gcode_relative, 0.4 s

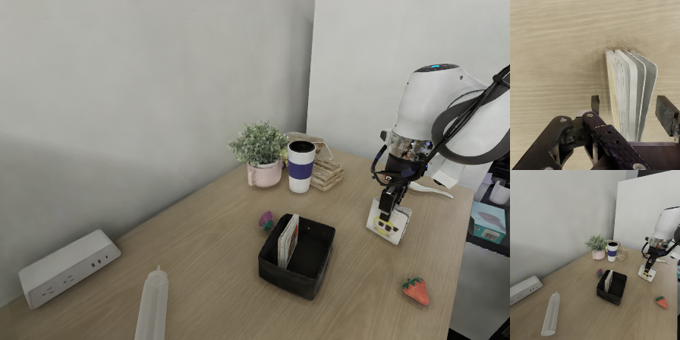R 534 -68 81, -1 1 -100, 10 99 1, 58. Camera 482 513 516, 55 -65 -53, -77 -63 -4

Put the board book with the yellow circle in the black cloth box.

G91 G1 X0.1 Y-0.1 Z-0.1 A0.0 B-0.2 C0.2 S4.8
